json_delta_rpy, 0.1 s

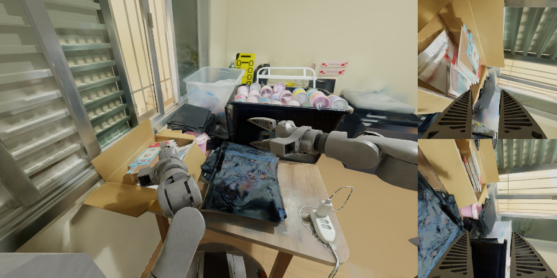R 351 -148 338, 78 56 -27, 21 17 96, 86. L 322 197 267, 91 31 -27, 20 25 95, 59. Base. Camera -237 24 649, 86 0 -50, 0 -100 0

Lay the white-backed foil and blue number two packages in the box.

{"done": true}
